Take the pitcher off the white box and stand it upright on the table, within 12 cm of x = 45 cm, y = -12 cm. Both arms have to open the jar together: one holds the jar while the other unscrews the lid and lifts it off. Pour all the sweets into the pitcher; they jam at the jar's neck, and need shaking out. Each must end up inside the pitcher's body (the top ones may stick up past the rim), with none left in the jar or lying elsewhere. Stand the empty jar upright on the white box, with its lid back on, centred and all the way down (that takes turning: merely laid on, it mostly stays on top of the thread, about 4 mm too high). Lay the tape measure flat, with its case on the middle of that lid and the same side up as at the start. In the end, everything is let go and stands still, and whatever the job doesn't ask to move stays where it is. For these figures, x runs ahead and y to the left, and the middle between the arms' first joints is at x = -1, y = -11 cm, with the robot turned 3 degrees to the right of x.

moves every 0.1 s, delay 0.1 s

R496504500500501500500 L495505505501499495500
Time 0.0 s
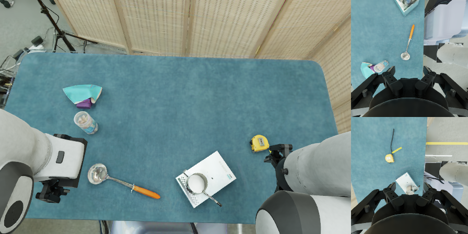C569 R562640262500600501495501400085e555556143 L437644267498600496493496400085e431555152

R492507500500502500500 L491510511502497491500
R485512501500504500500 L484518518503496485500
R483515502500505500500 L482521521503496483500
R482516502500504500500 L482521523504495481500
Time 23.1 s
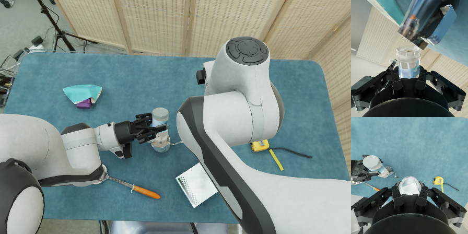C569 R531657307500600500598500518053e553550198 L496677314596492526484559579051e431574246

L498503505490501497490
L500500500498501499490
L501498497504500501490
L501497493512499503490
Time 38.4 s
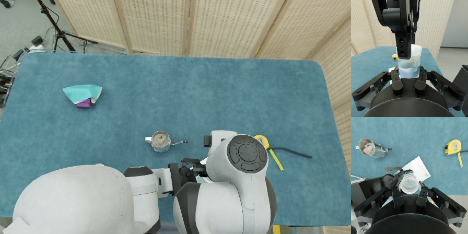C569 R533676269499600500599500487053e545549170 L537692269596526514514500401051e454563229

R501502499500551499490
R501502499500551499490
R501501499500542500490
R501502499500534500490
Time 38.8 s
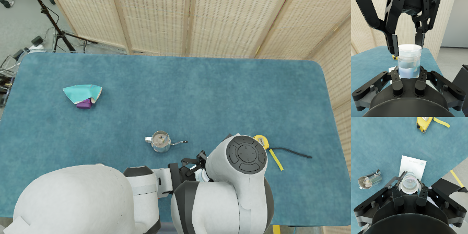C569 R533677269500600500565500424053e541550170 L536692269595526514515500401051e454563229

R501501499499526500490
R500499499499520500490
R500501499500516500490
R500500499500513500490
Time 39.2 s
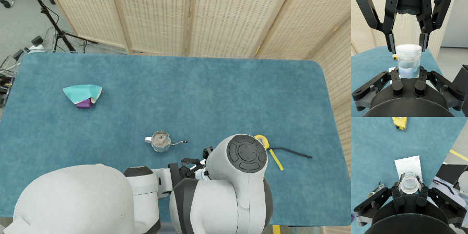C569 R533676269500600500533500405053e539550169 L537692269595526514515500401051e454563229

R500500499500510500490
R500500500500509500490
R500500500500506500490
hold
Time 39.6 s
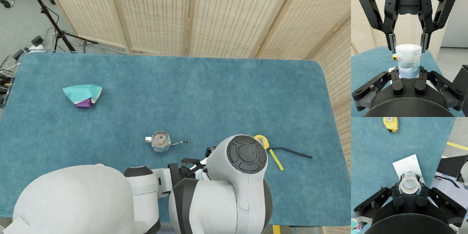C569 R533676269500600500519500402053e538551169 L537692269596526514515500401051e454563229

R500500500
R500499500
R500500500
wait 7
R500500500500500500532 L500500499500500500534
R500500500500500500532 L500500499500500500534
